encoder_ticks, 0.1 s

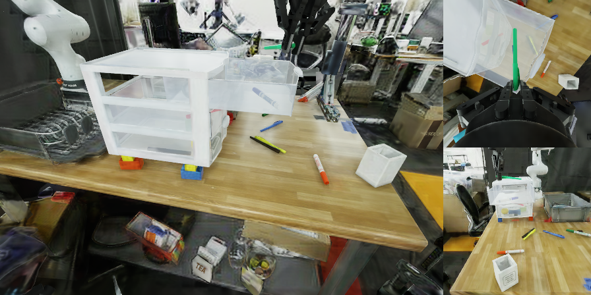R joints -179 -84 92 -99 -81 12, 530 187 357, 1 17 -99, -18 -97 -16, 17. Camera 126 536 423, 76 -35 -55, -41 -91 1
15,1088,3098,925,1131,2185,17

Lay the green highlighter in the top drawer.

89,1159,3133,728,1129,2322,0
